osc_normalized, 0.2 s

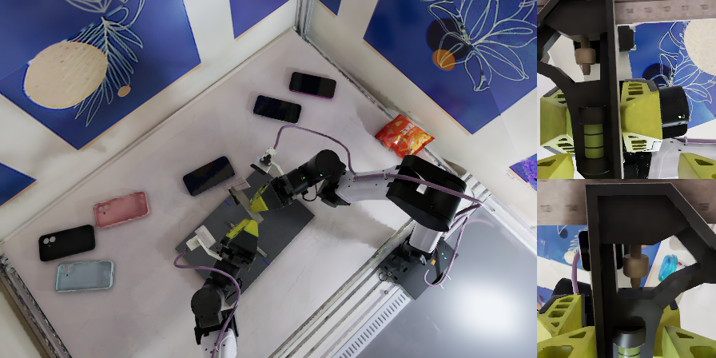R 346 -30 219, 15 98 11, 31 6 -95, 28. L 321 2 231, 37 -92 9, -36 -5 93, 49. Camera 195 58 999, 22 -20 -96, -66 -75 0

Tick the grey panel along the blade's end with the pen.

[0.001, 0.001, -0.003, 0.006, -0.001, -0.003, 1.00, 0.000, 0.000, 0.000, 0.000, 0.000, 0.000, -0.07]
